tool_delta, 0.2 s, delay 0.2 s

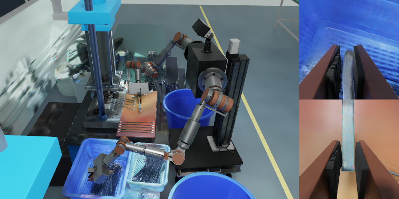R -76 1136 1625, 5 87 -49, -99 -1 -11, 13. L -331 1210 979, -62 78 -2, -17 -11 98, 11. Camera 1219, 0 56 83, 100 0 0

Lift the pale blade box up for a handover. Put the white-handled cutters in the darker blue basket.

R582517529500501500487 L463484549500499500489
